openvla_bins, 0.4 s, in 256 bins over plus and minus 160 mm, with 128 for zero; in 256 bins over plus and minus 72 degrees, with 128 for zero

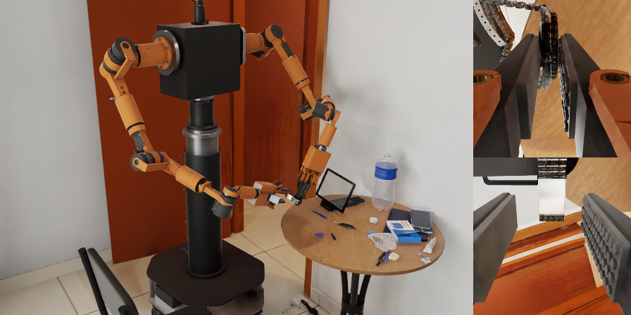R 180 145 1878, 61 10 78, -37 91 17, 37. L 247 143 1904, -38 91 18, 85 27 45, 11. Base. Camera 898, 0 -94 -34

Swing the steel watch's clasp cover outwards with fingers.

132 129 134 129 128 129 136 128 128 128 128 128 128 15 128 128 128
